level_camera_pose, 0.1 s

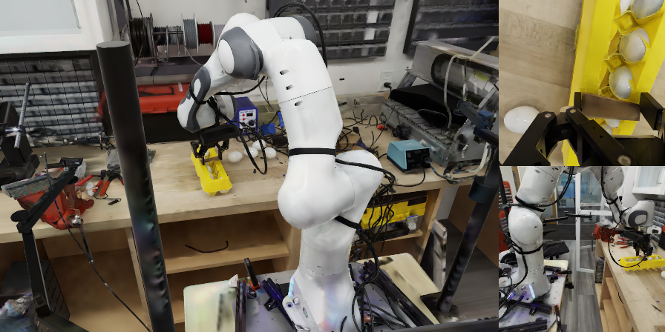R -142 687 1200, -1 99 15, -89 6 -44, 65. Camera 772, 0 51 86, 100 0 0
R465672550499599515411506456065

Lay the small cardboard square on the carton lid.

R464675550499599515411506456025
